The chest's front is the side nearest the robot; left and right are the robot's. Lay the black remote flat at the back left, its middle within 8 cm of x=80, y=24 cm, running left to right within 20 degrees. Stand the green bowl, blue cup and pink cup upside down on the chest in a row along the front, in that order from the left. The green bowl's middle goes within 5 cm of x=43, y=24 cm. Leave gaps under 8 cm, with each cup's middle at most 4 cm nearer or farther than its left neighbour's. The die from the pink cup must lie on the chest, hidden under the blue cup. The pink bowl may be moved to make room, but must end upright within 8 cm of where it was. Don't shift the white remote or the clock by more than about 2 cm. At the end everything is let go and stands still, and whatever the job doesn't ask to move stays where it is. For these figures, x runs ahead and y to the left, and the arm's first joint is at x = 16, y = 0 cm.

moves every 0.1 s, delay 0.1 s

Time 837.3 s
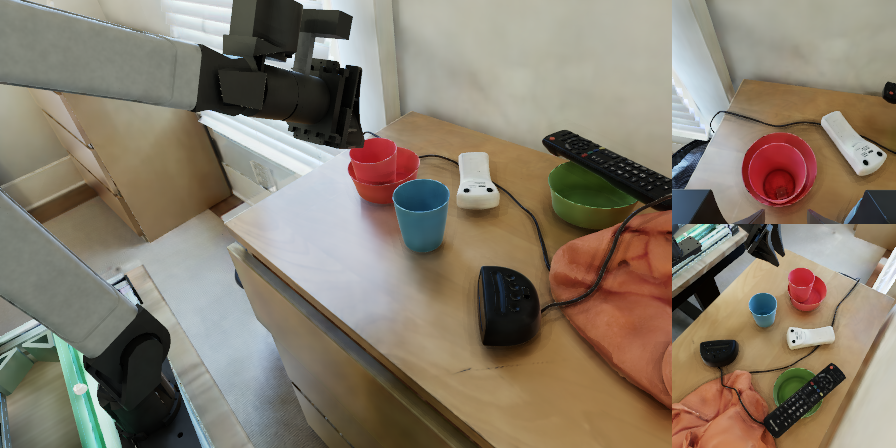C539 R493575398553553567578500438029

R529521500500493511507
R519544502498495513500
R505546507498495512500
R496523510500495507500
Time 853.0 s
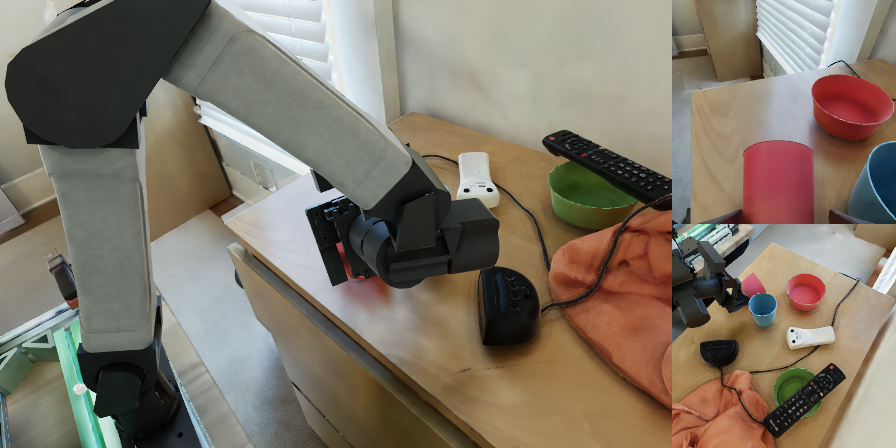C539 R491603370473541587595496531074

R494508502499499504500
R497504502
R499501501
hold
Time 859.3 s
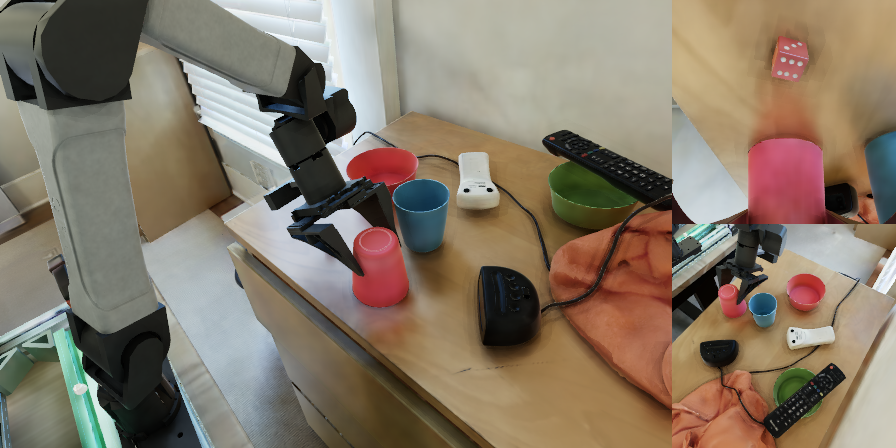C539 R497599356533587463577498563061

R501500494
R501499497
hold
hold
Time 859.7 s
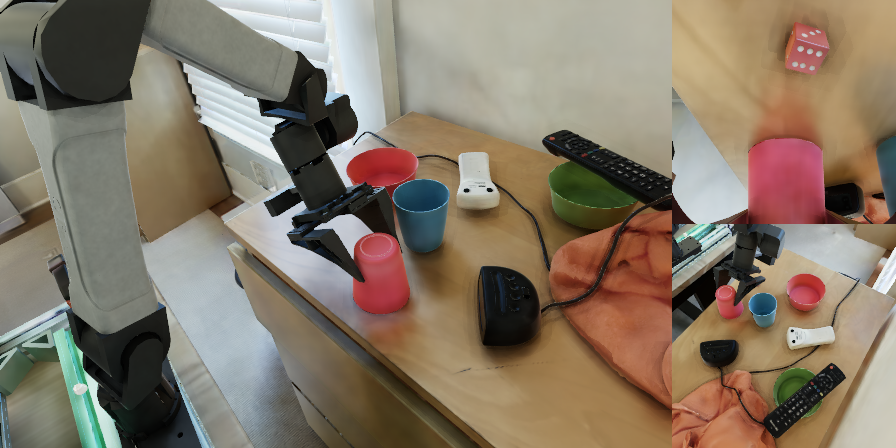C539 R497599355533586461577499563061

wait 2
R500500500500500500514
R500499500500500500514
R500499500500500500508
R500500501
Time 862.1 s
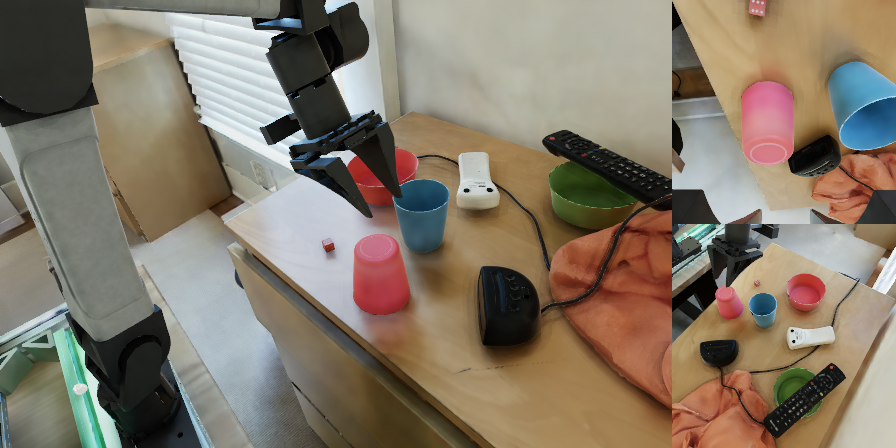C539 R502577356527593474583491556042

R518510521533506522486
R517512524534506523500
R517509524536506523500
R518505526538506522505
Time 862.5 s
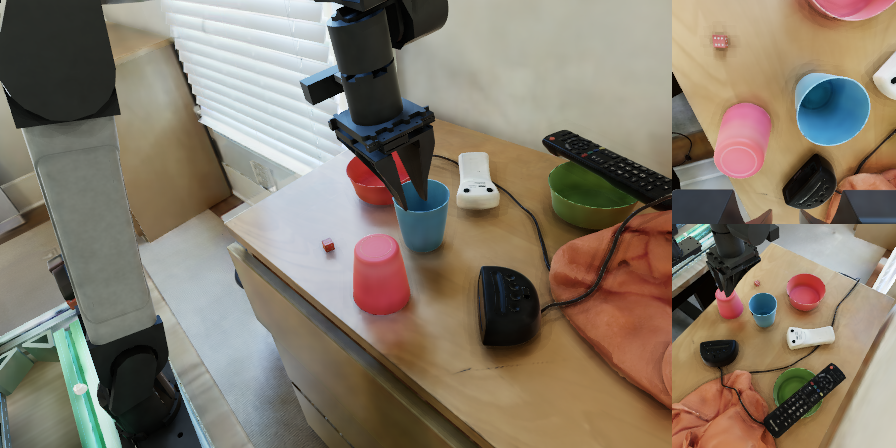C539 R510578357508600503591492541026

R519503527539507521500
R519502529539507520500
R519501529539507519500
R520499528539507519500
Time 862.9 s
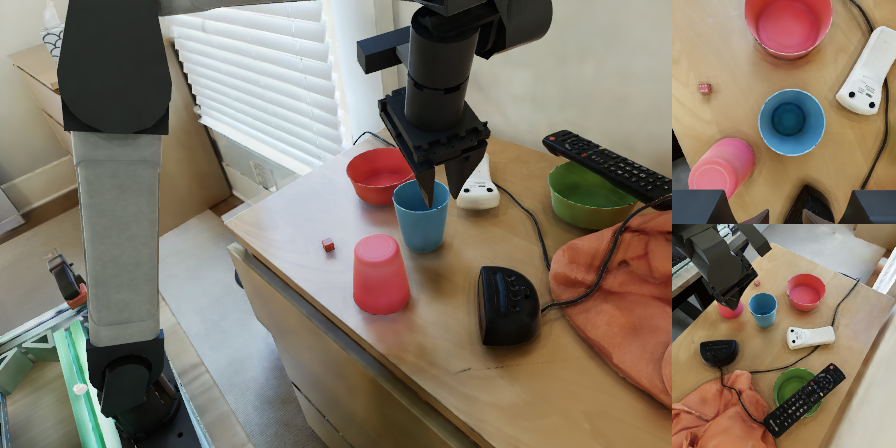C539 R518580360492592538596498527029

R521498528539508518500
R522498528538509517500
R510507531528506513500
R499515534518502508500
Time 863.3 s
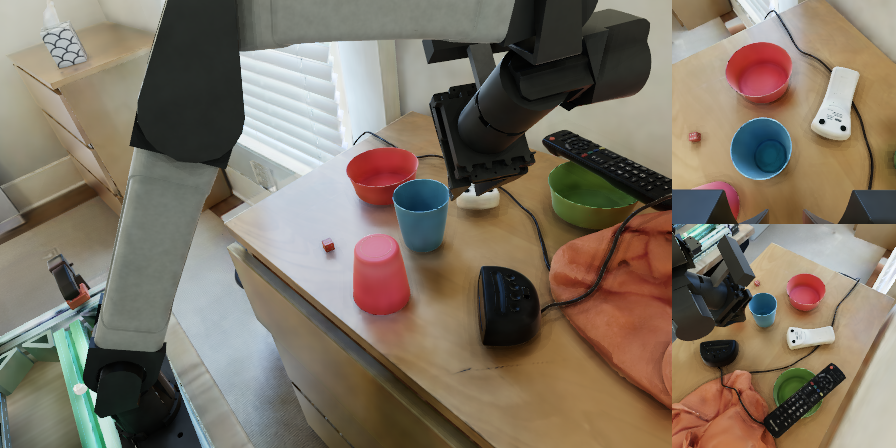C539 R525582365484571568598507516029

R494512526510500505500
R487510518505500508500
R492505510503500506500
R495505506502501504500
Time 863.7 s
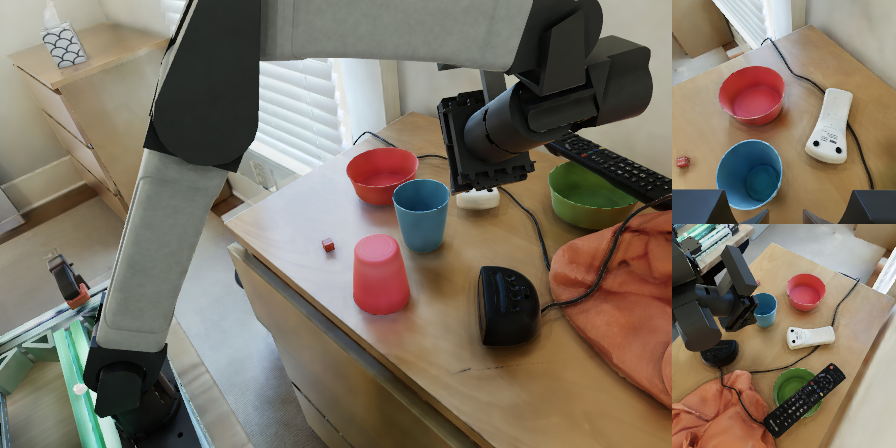C539 R526584371483563575598508516029

R495505505502500504500
R495505505501500504500
R496504504501500503500
R496505503
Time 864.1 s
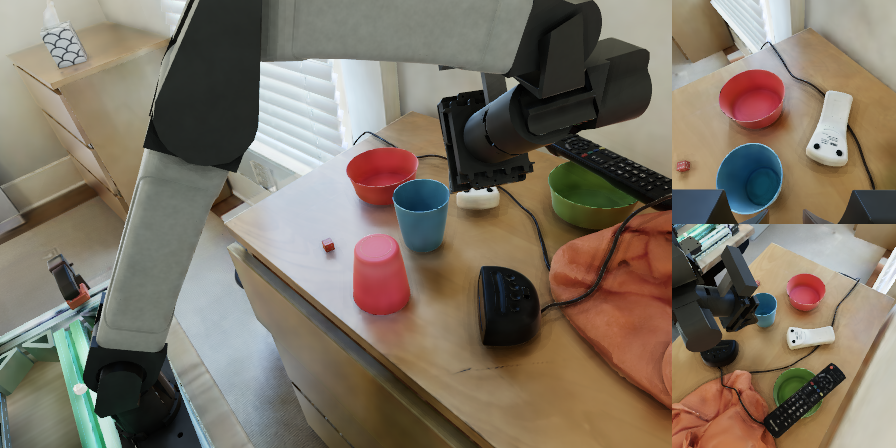C539 R525584371483562576598509515029

R497505502
R499503501
R500502500
hold
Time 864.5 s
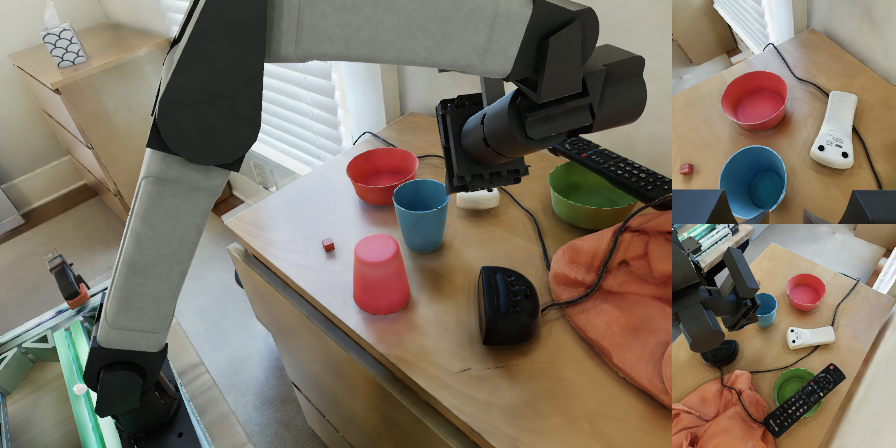C539 R524585372481561577598511515029

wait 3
R499498507500499498500
R497496515501499496500
R493504523501500497500
R490509526
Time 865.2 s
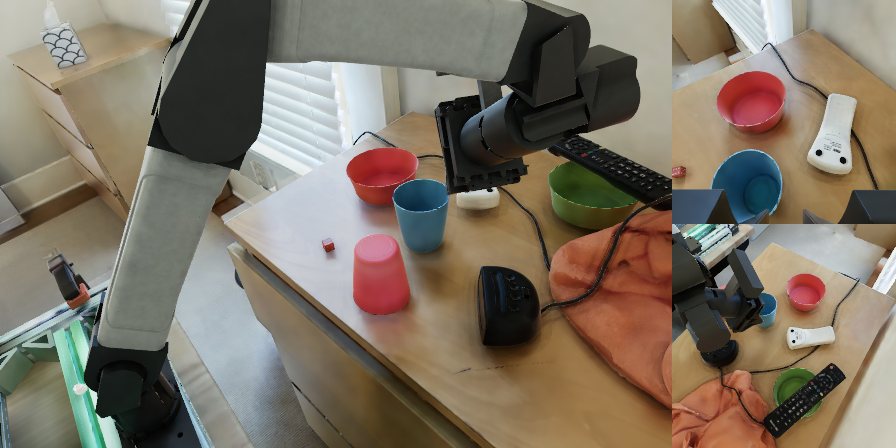C539 R525588375482561577598508516029

R489513522499501502500
R491514517499502503500
R496508508499503502500
R497503500498503503500
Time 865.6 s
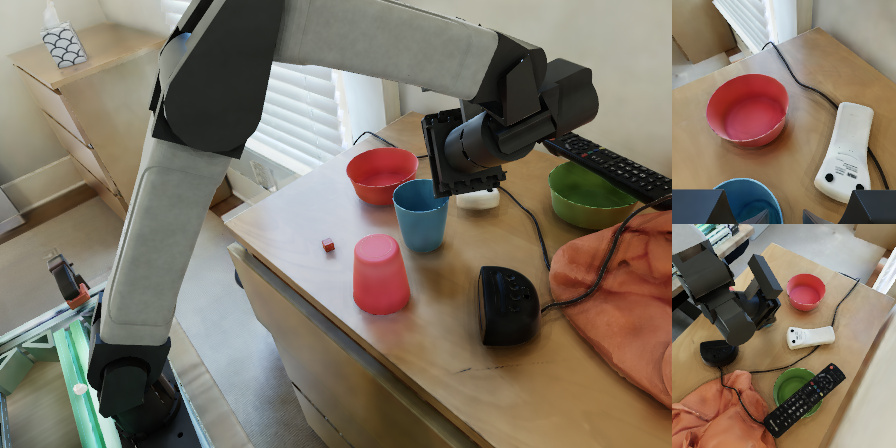C539 R522595384481561577598509517029

R500498498498502502495
R502497498499501500495
R502497498499501499493
R503497498499501499493
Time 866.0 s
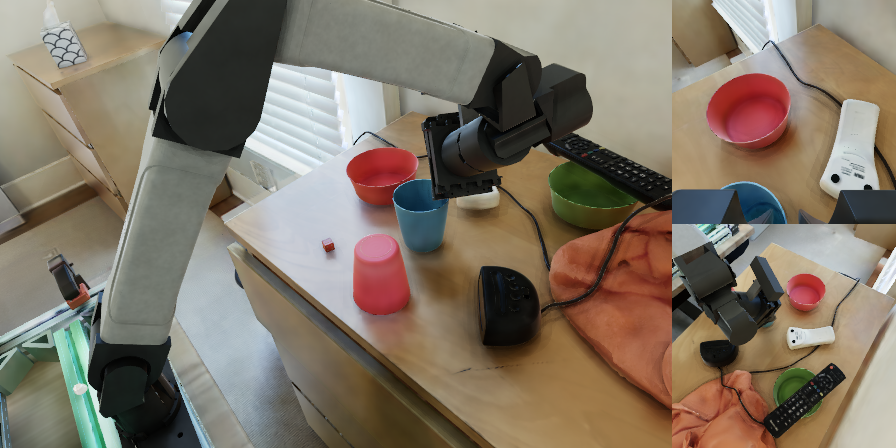C539 R521596384480561577598512516021

R502497498499501499493
R503497498499500499495
R502497499500500499495
R504497499500500498495
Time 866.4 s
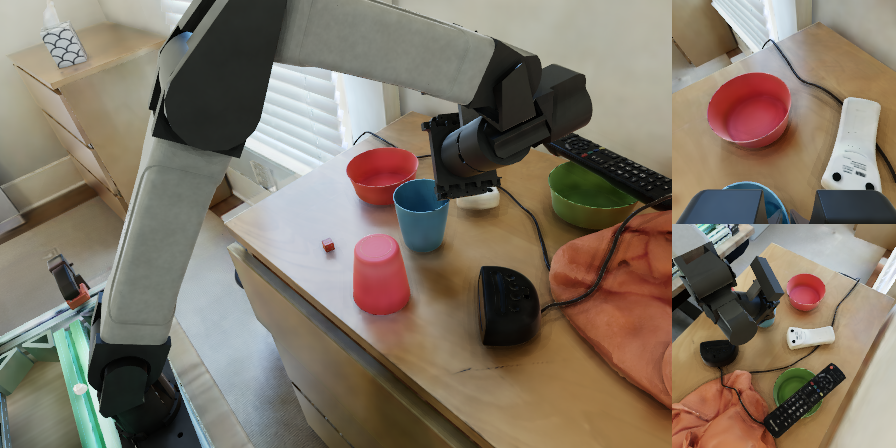C539 R521596384480561577598513515006

R504497500500500498495
R503497500500500498495
R505475501501500495507
R507452502503500493500
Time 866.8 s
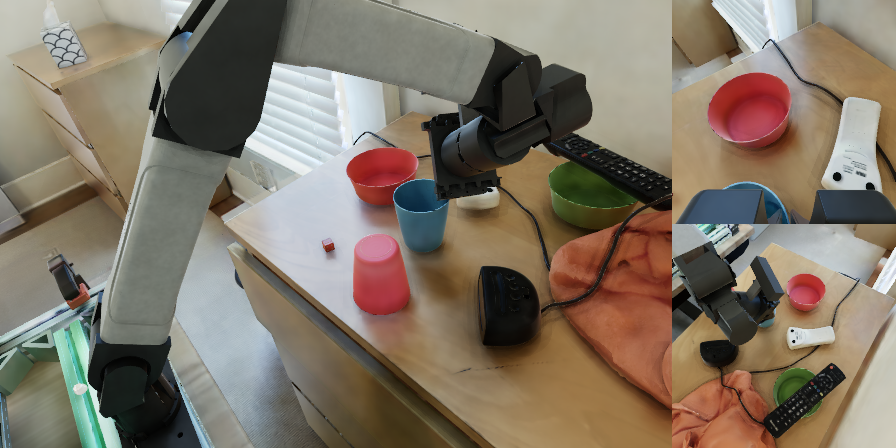C539 R521596383480562576598513515006

R505457502502500495500
R502468502502500497500
R499481501
R498489500
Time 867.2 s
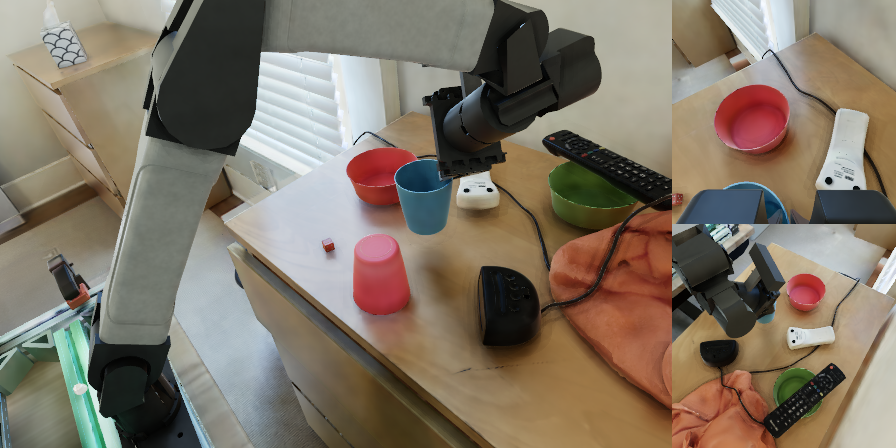C539 R522588383481562576598512515006

R500490501
R500490501
R500490501
R500490501
R500491501
R500494501
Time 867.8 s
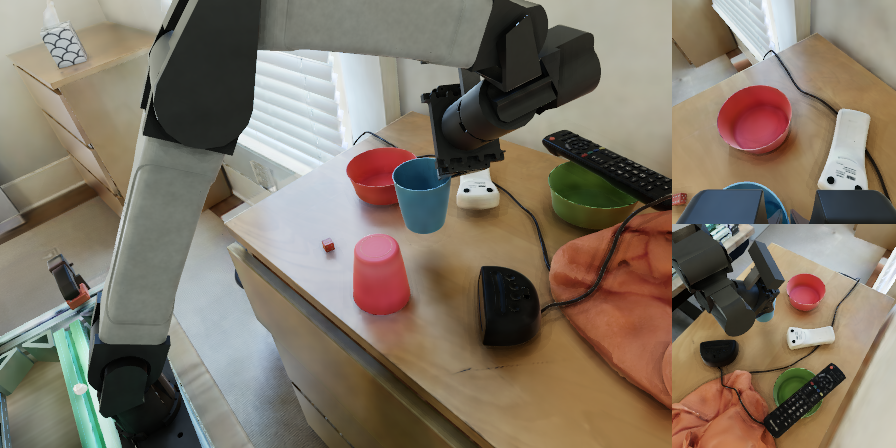C539 R521587383481562576598512515006

R500497501
hold
hold
hold
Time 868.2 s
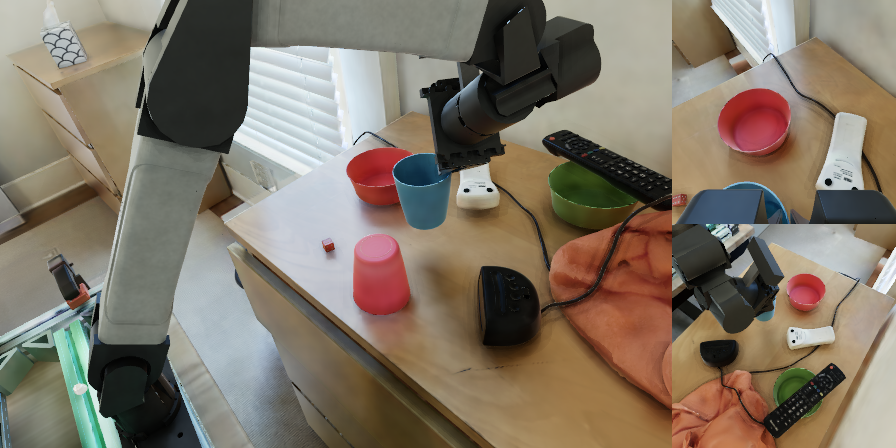C539 R522585383482562576598510515006

hold
hold
R493506503497500499500
R487512506493501497500
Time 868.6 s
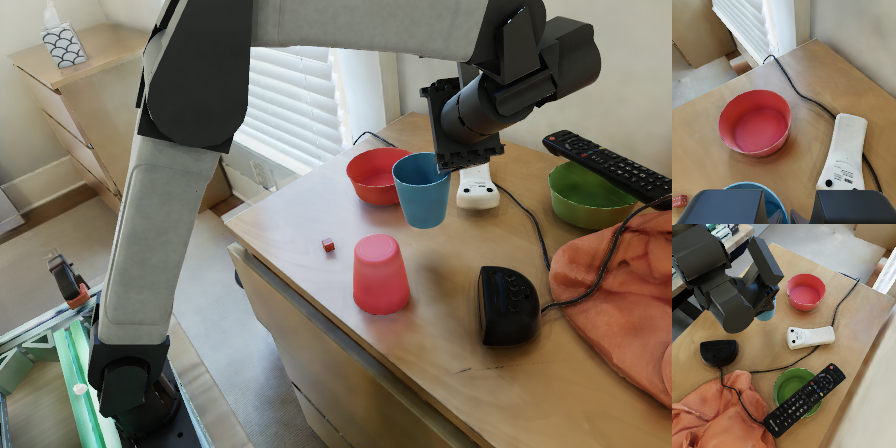C539 R522585384482562577598510515006

R473512512486504491500
R458511518479507488500
R453508519473510485500
R456506515469513482500
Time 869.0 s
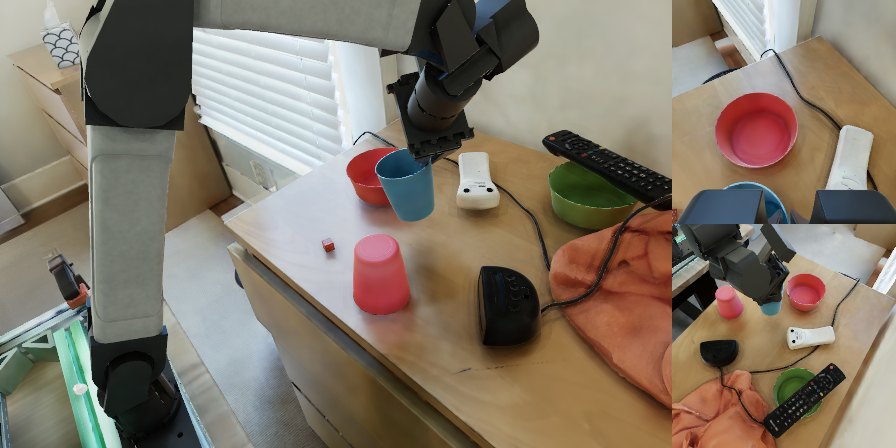C539 R514585392491570571599496516006

R466504509468516480500
R475501505467518477500
R480509501465518476500
R483513503465517474500
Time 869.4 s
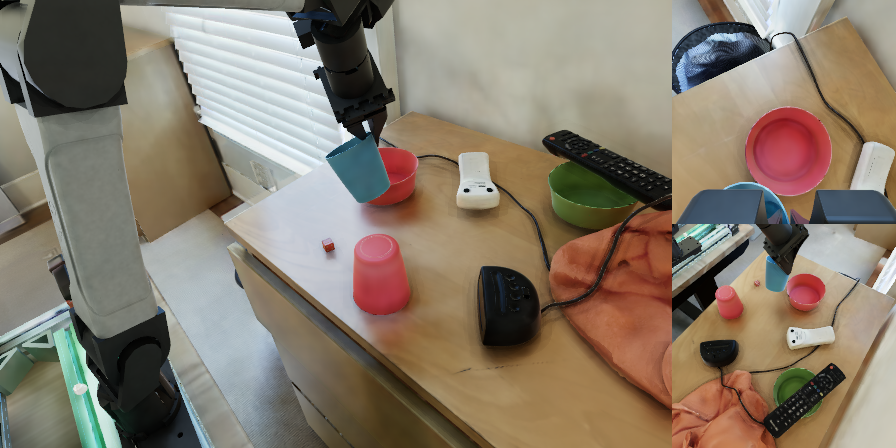C539 R498582401510588547597481516006

R486516508467516471500
R484524507466516470500
R480532505467515469500
R479533507470514467500
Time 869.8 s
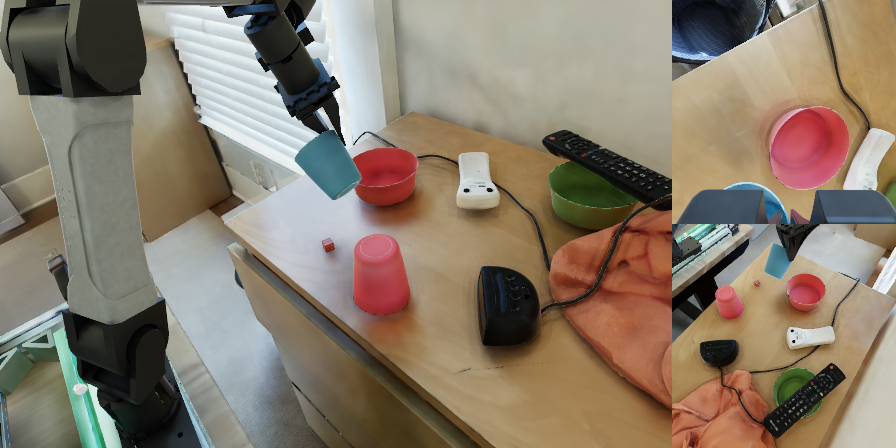C539 R486584407534593514591464519006

R480535508474513468500
R481537509477512469500
R490533507485510475500
R496530506493507480500
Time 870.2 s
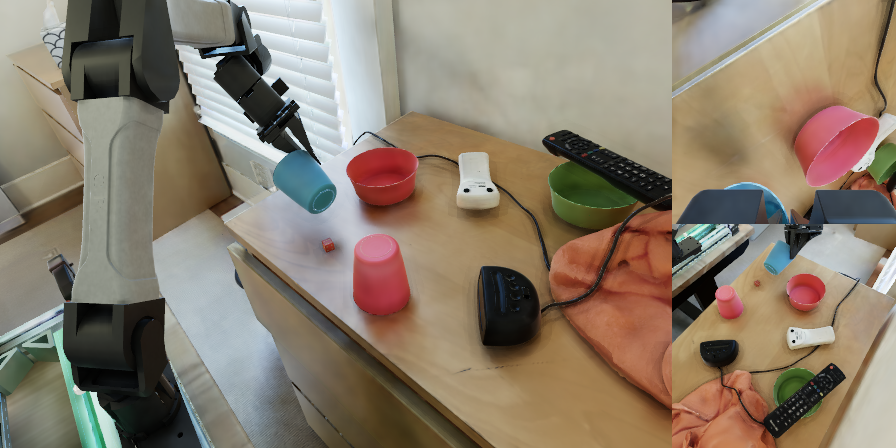C539 R476595410557581483581449528006

R502517503500505487500
R505507502503504491500
R505506500501502494500
R504506499500501495500
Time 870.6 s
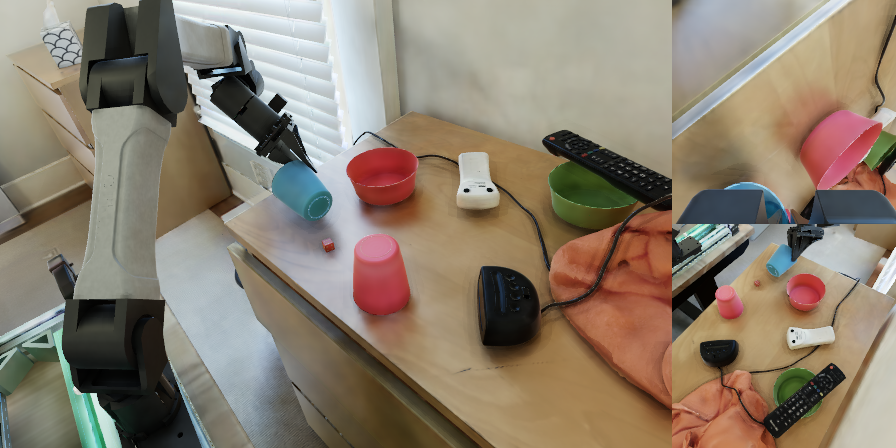C539 R475598412564574480577441525006

R504507499499501496500
R504507498498501497500
R503507497498501497500
R503507498498500497500
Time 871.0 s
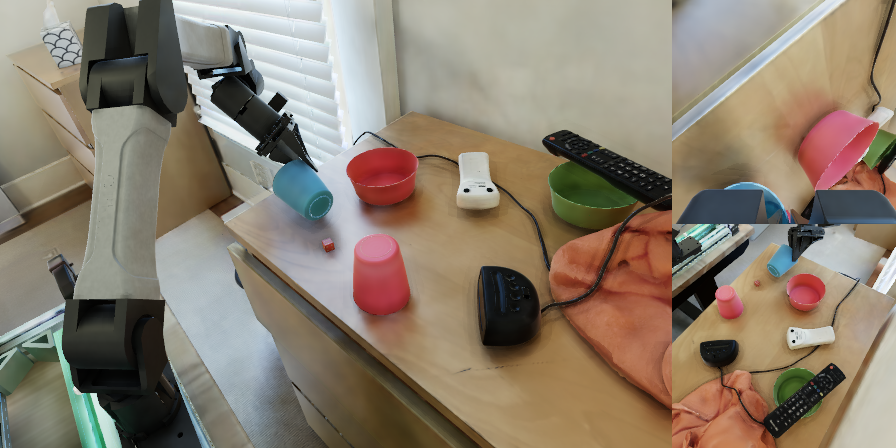C539 R475598412565573480576439523006

R502507498498500498500
R502508497497500498500
R501508496497500499500
R500508496497500500500
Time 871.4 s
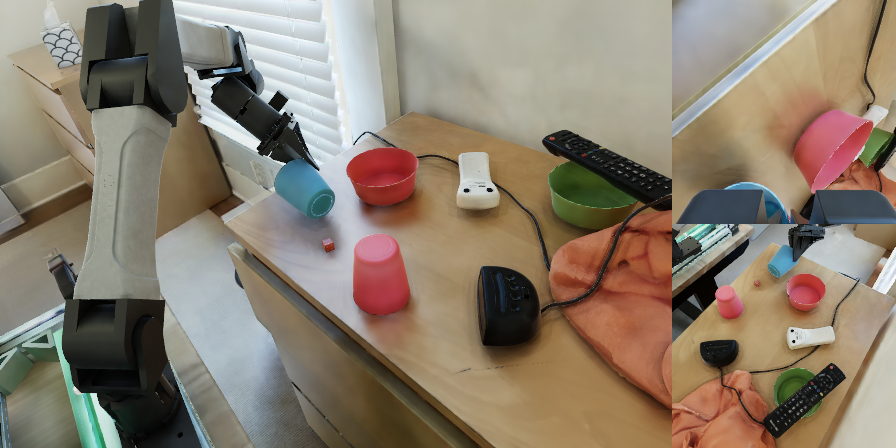C539 R476598413567572481574437523006

R499507497
R499504497
R499503498
hold
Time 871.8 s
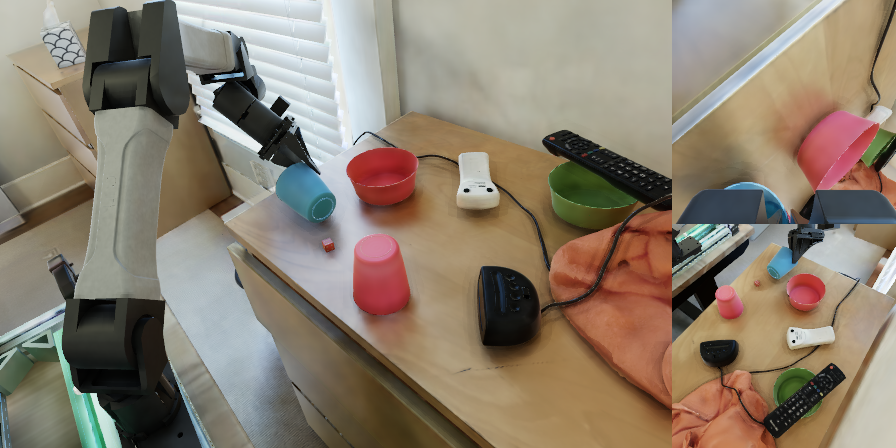C539 R476599412567571479574438524006

hold
hold
R500501499500500500523
R500500499500500500523
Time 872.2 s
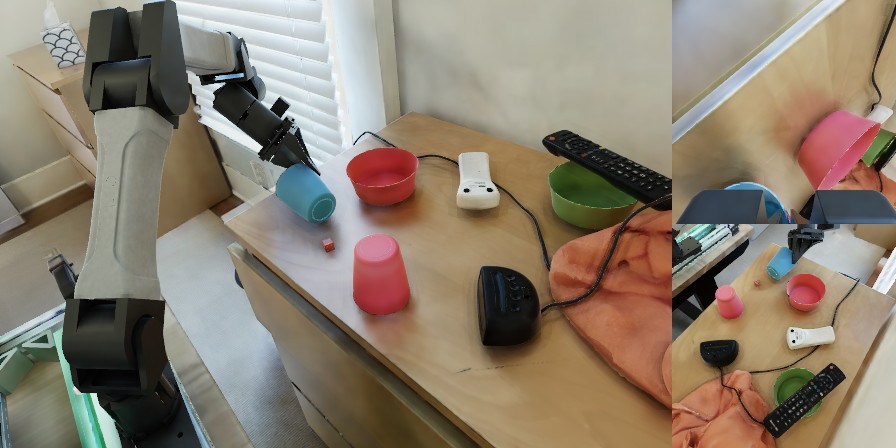C539 R476600412567571479574438525011

R500500500500500500513
hold
hold
hold
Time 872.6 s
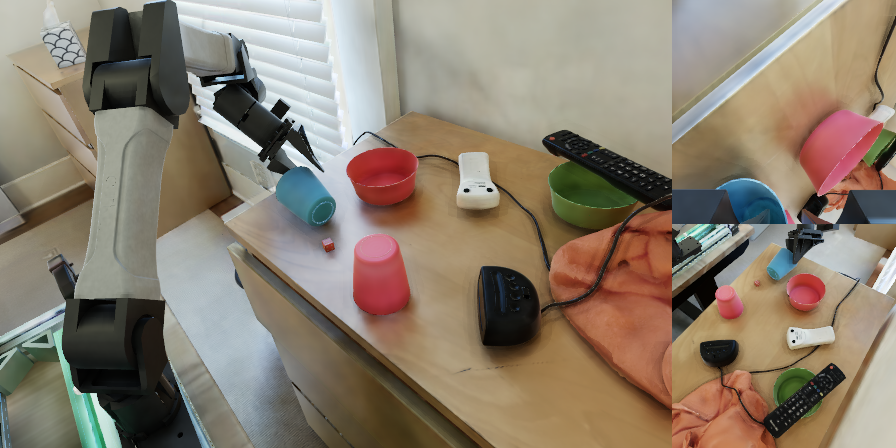C539 R476600411567571479574438525028

hold
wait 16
R494494508
R488488515502500501500
R484484518
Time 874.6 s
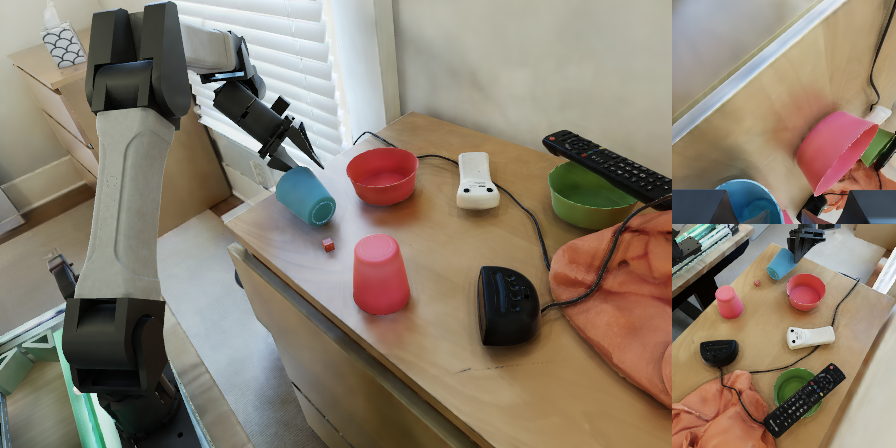C539 R476599413567571479574438524028

R479483519
R487463514507498504500
R497443510513497505500
R504445495517491511515
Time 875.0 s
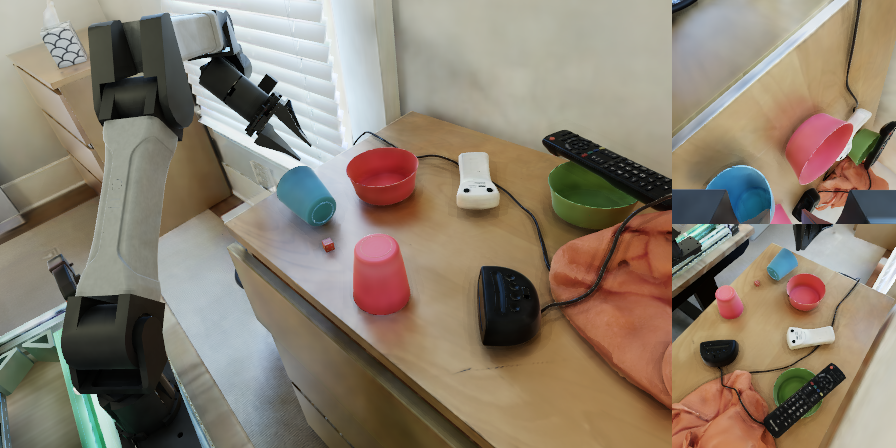C539 R472591419567572482574437523028

R507446485521485516515
R509448473520480520518
R507457470517477521510
R503469472515474521517
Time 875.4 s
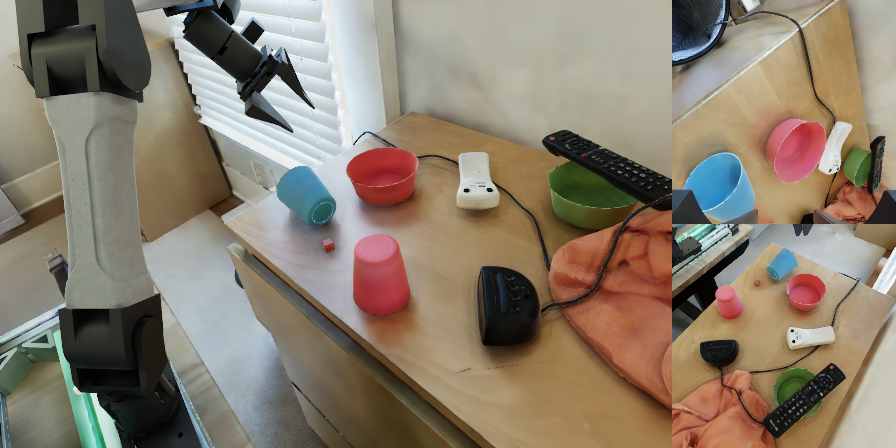C539 R475574417558581512580441513053

R499476475515472522509
R496480480516470523513
R494481485518470523506
R491487492517469524506
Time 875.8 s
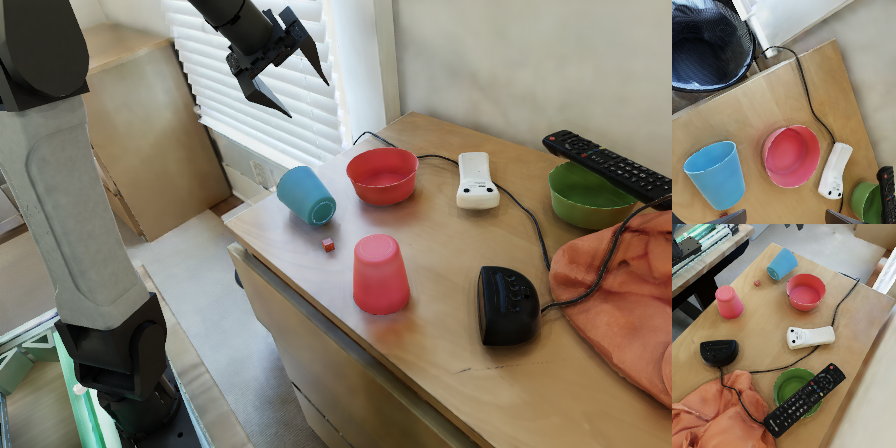C539 R479564410536585540587454519071

R487493497517468526500
R484506499518469527500
R480515497520470527500
R476528491523473528500
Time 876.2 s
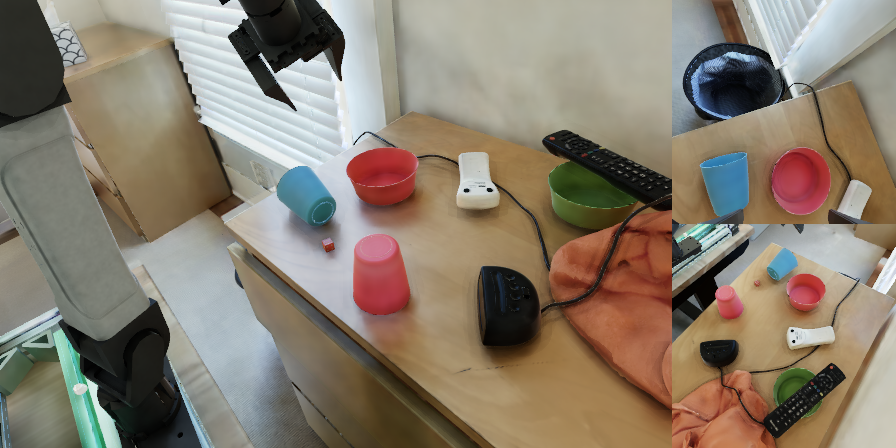C539 R482563408504580560590471532074

R473535486526475528500
R471547480526478531500
R470555478525480532500
R471552486519485527500
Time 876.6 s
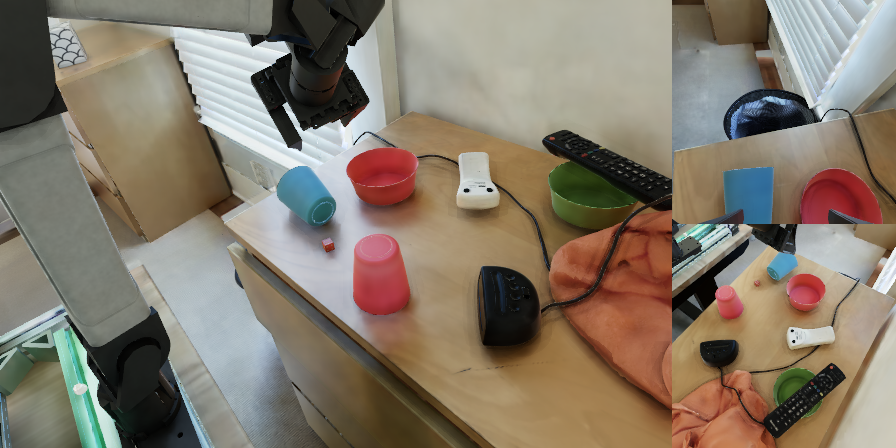C539 R480579403472561574589488543074

R472550493512489520500
R477526497508493512500
R483508498505495507500
R488500498504497504500
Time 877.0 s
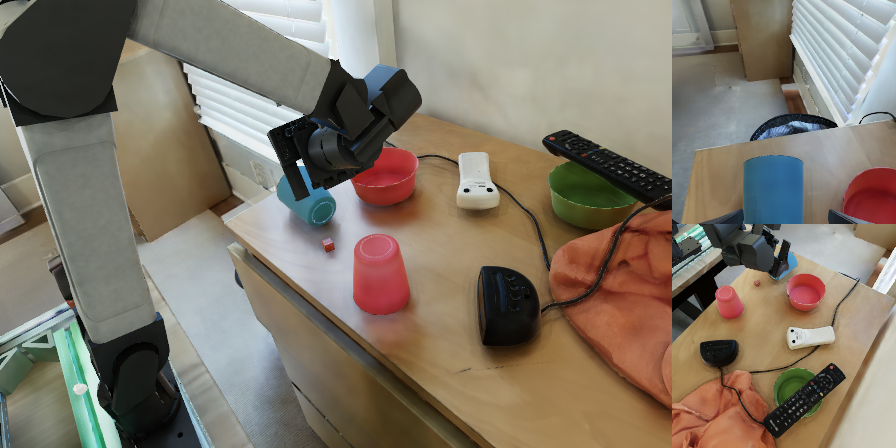C539 R476593401456545578587499549074

R491501497503497502500
R492502496502498502500
R492503496
R492504496
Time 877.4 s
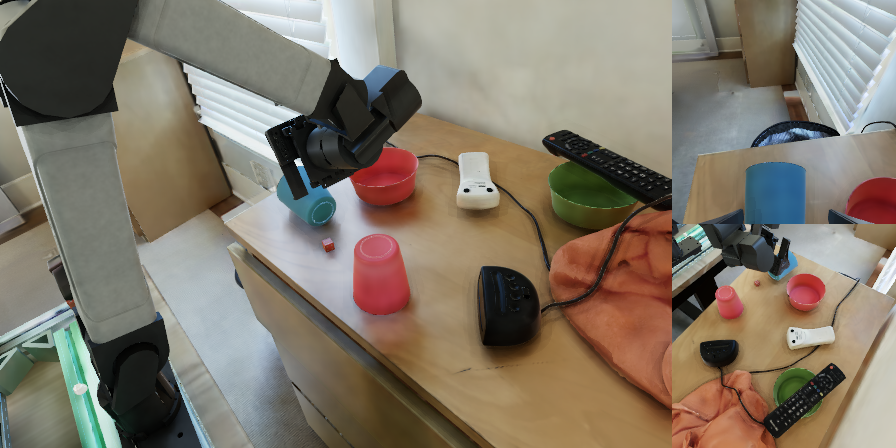C539 R475592401454542578586499551074

R495502497
R498500498
hold
hold
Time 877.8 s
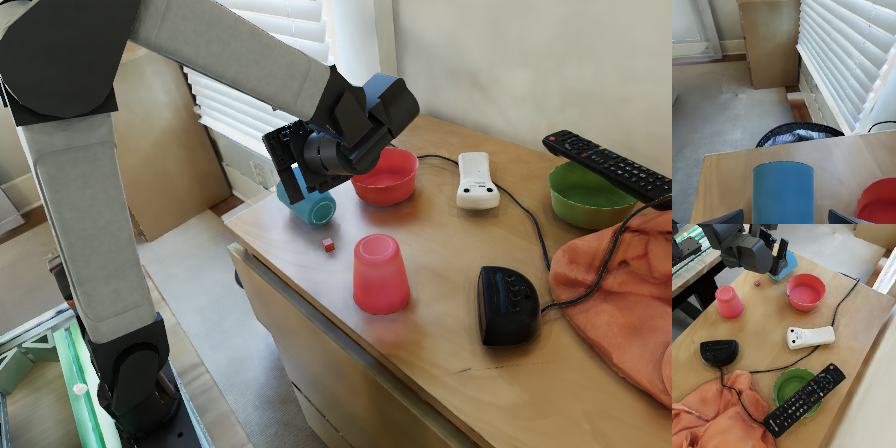C539 R473593401453541578586500552074

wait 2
R498510500498500501500
R497521500497500503500
R497527501496501503500
R496529501496501504500
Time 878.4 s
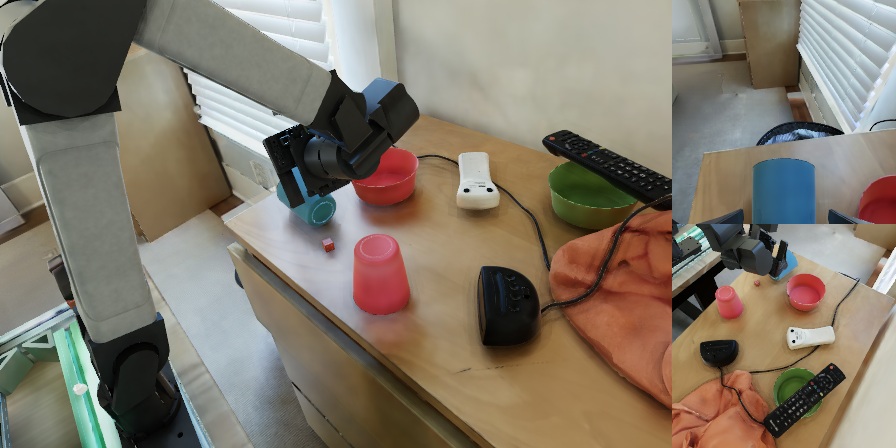C539 R473596401453541578585500552074

R495526501496501503500
R496524501496501502500
R498517502498500500500
R501511502500500498500
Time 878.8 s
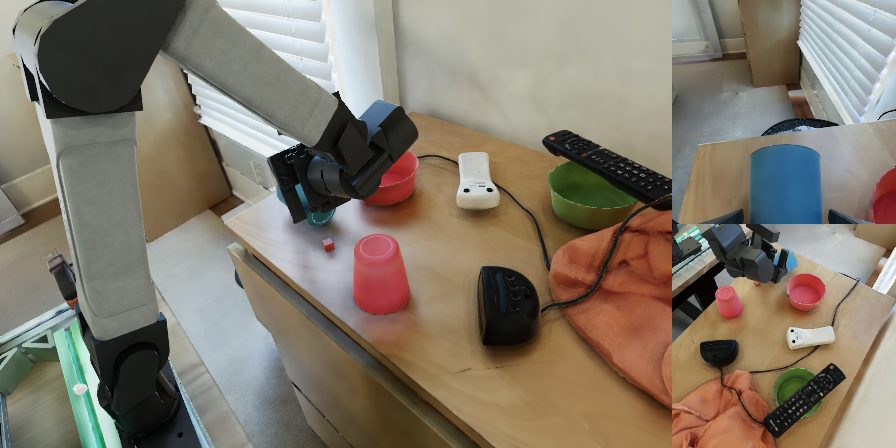C539 R472603401452541578586501552074

R502507502
R501506501
R500506501
R500506501
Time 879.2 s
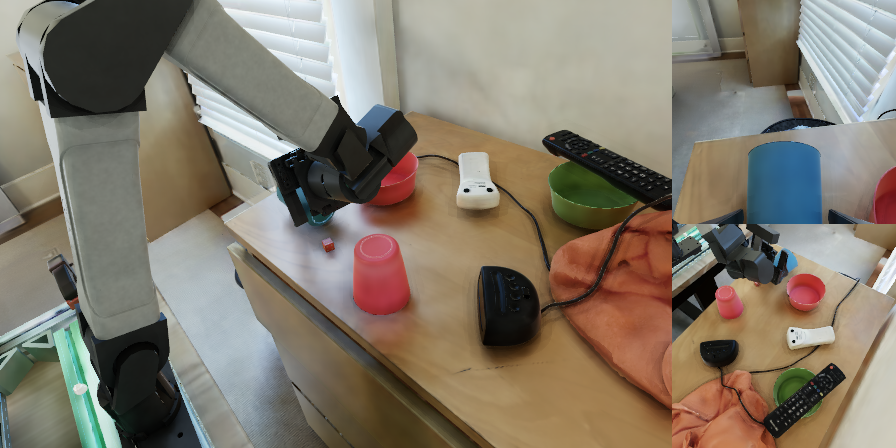C539 R473603402453541578586499552074

R499506500
R499505500
R500503500
hold
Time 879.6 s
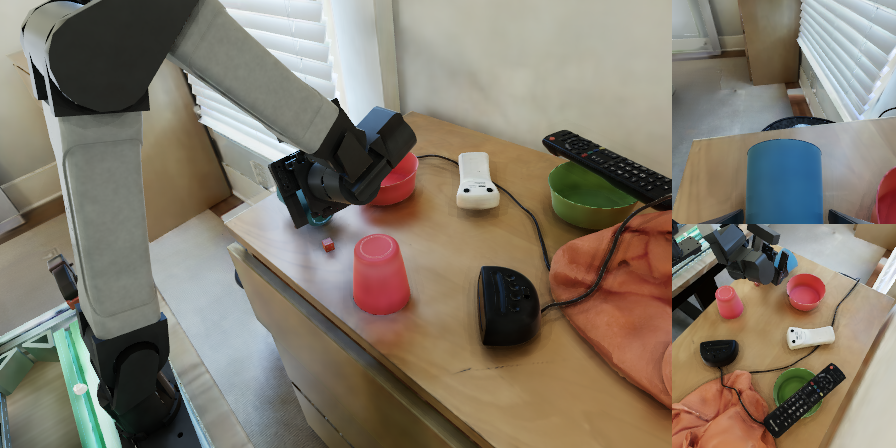C539 R473605402453542578585499552074

hold
hold
R500499500500500501495
R500499500500500501495
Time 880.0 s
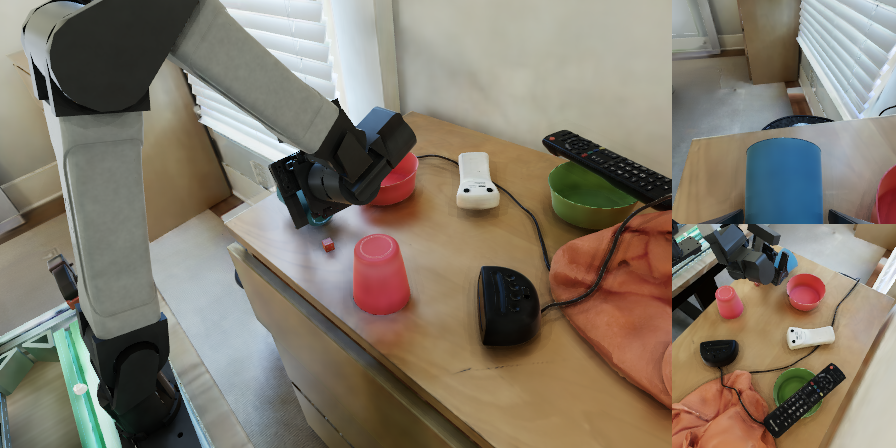C539 R473605402453542578586500552072

R500499500500500500493
R501499500500500500493
R501499500500500500493
R501499501501500500493
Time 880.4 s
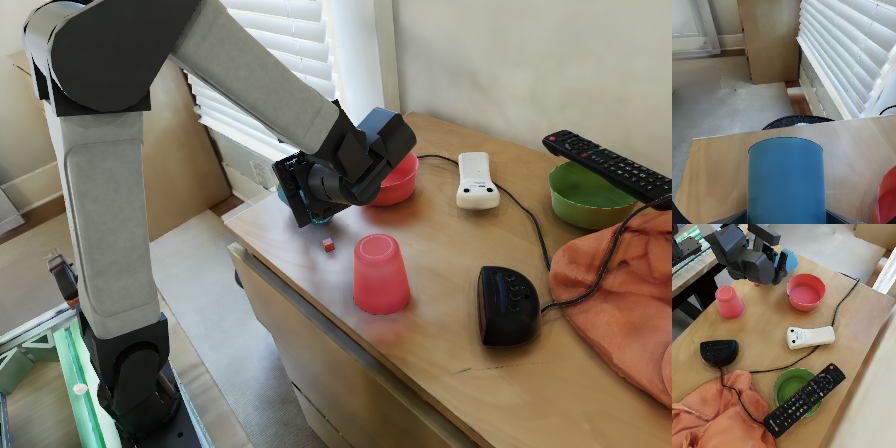C539 R473605402453542578586500552063

R501499501501500500495
R500499500500500500495
R500499500500500500507
R501499501
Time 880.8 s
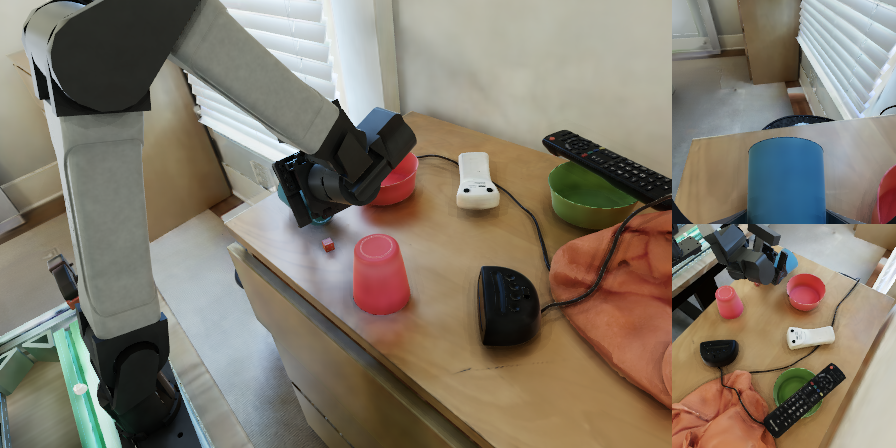C539 R473605402453542578586500552063

hold
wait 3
R506479503502500496500
R510459505504500492500
R515444498498498483500
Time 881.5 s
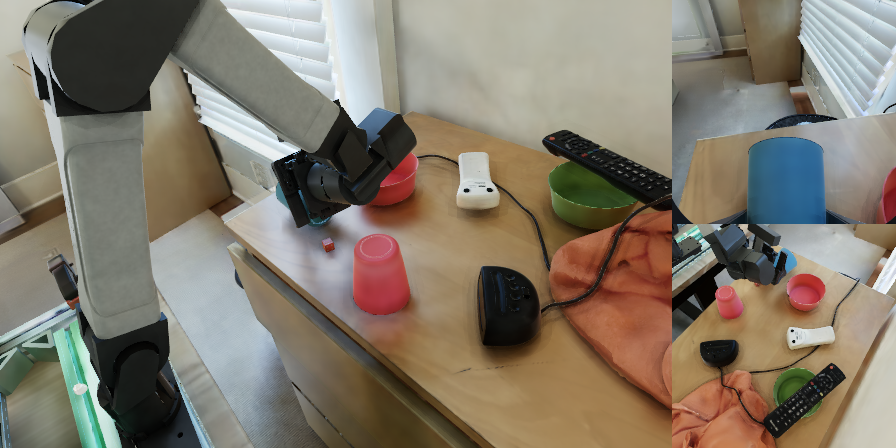C539 R472605401452543577586504552063

R519433492492497475500
R523438488487495467500
R524449485483494463500
R521466485479495464500
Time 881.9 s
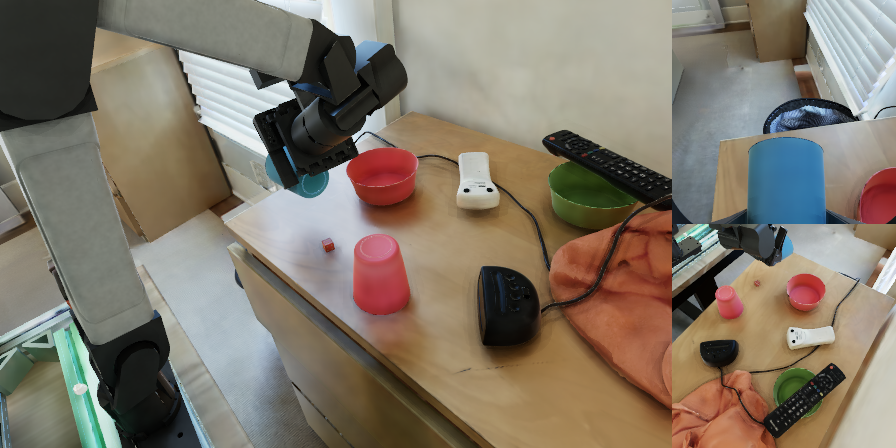C539 R473587396456560567584501554063

R520476485477497465500
R518488486474498468500
R518496485471498469500
R518495486472499469500
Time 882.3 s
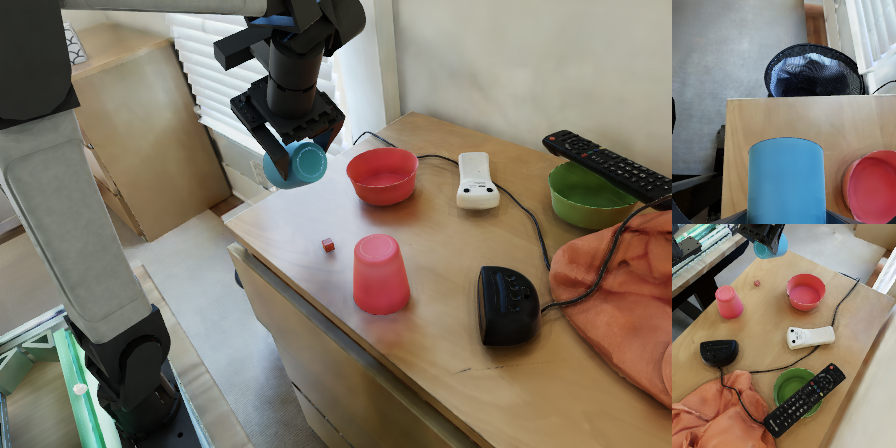C539 R473581392471586543578495562063

R519496486472499469500
R519498484472500469500
R520498484473500468500
R518506479472500469500
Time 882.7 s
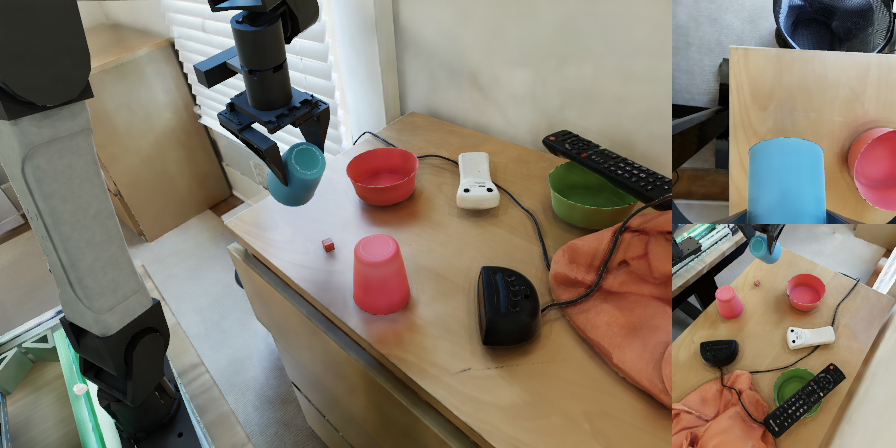C539 R474582388494599512572496569063

R516513473470500469500
R515515473471500470500
R513517472471500471500
R513517480479500476500
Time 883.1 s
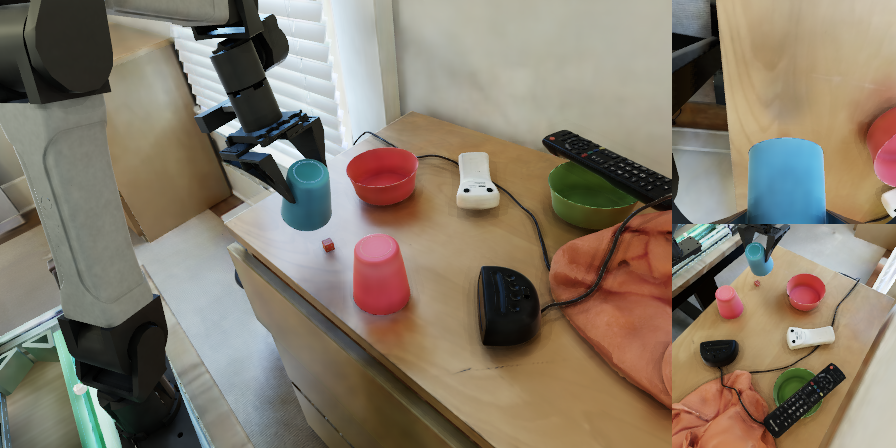C539 R476587382521596482569499572063

R512517487486500480500
R510517492493500487500
R507518495496500491500
R504518495497500496500
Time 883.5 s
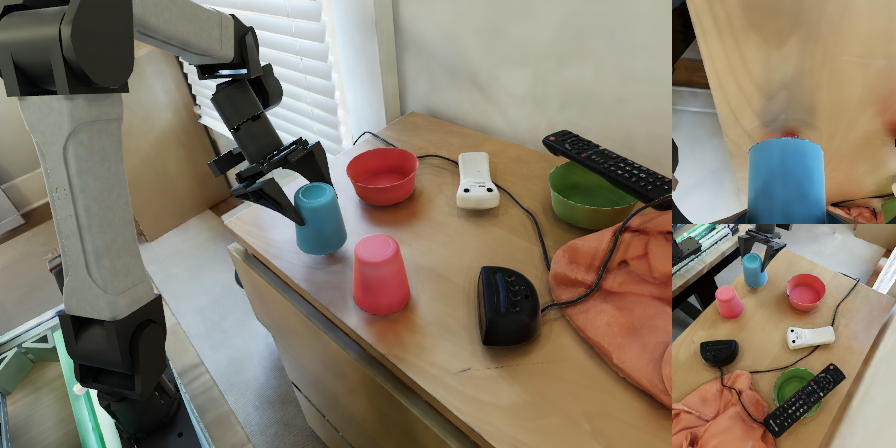C539 R478594379536588468568499573063

R501518495498500498500
R500512495
R500507495
R500503496
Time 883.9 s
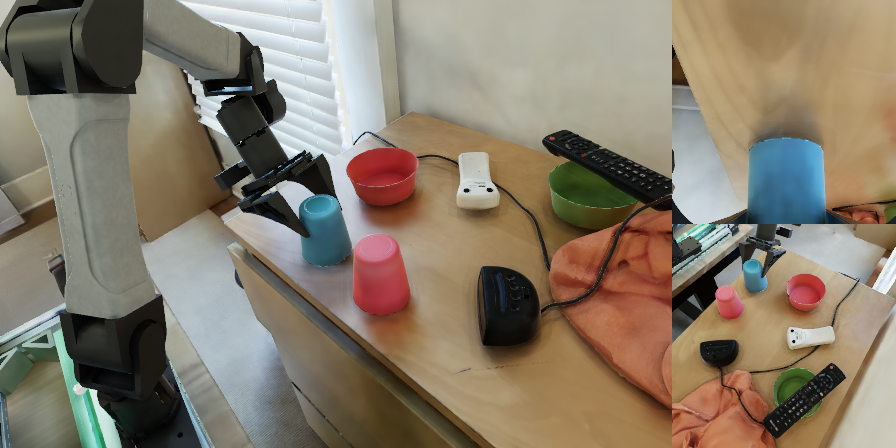C539 R479598378537587466568499573063

R500503497
R500503497
R500503497
R500502497
R500501498
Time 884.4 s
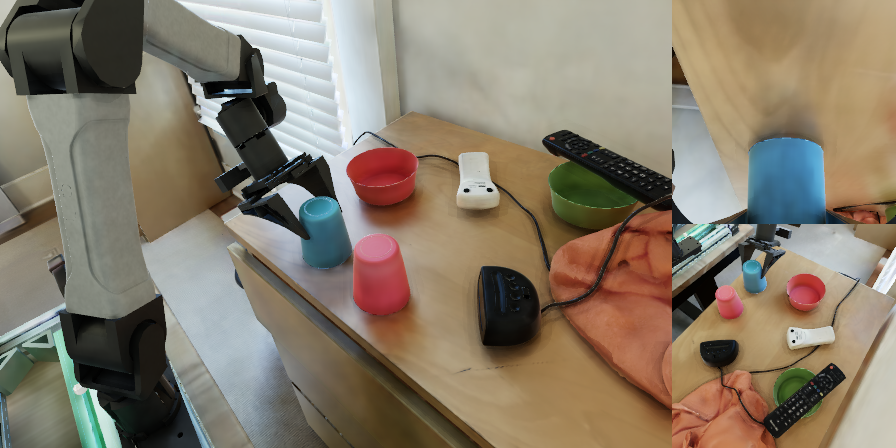C539 R479599378537586466569499573063

hold
hold
hold
R500500500500500500514
R500500500500500500512
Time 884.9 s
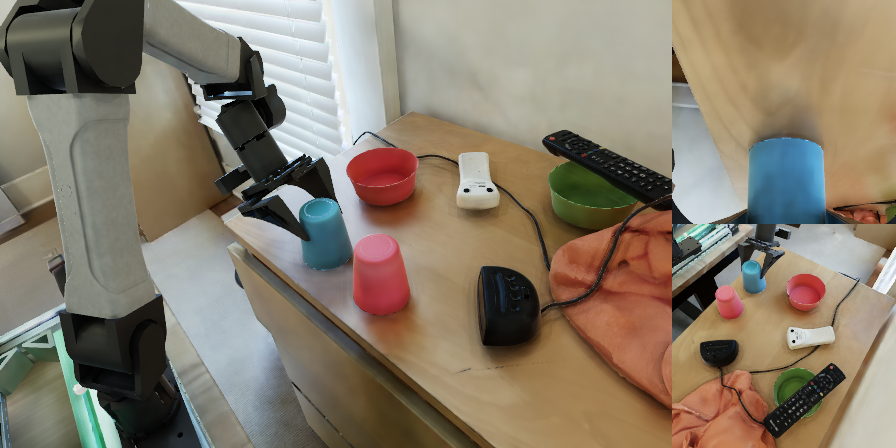C539 R479599377538586466568499573063

R500500500500500500508
hold
hold
hold
